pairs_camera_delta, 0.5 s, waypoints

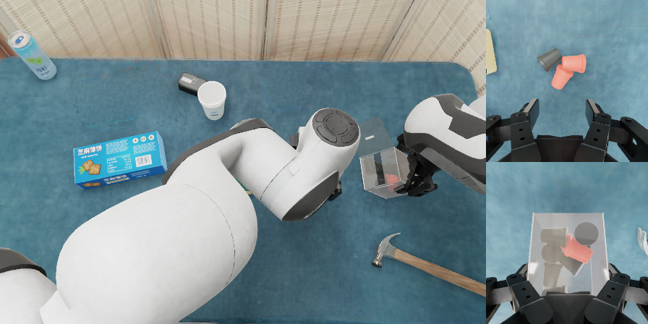R 353 23 823, -26 37 89, 2 93 -37, 76. L 134 83 809, 0 41 91, 100 5 -3, 56. Camera 865, 0 -38 -93

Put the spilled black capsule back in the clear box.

R: position x=-1 y=+1 z=-4 rotation rx=+0.1 ry=+0.2 rz=+0.0 grip=-40 | L: position x=+8 y=-4 z=+14 rotation rx=+1.6 ry=+0.2 rz=+0.6 grip=+1
